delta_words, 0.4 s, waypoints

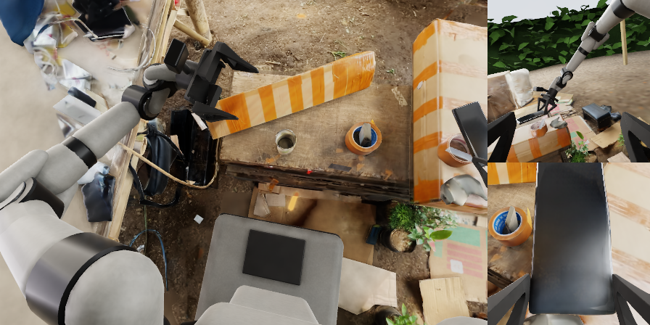R 545 688 177, -25 64 73, 95 5 29, 69. L -45 433 242, 87 -20 -46, -42 19 -89, 89. Camera 919, -9 96 25, 100 10 0

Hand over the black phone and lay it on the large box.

R right 48 down 7 near 20 tipnear 4 cw 6 tipright 2 close 41 L left 1 up 1 away 1 tipaway 0 open 1
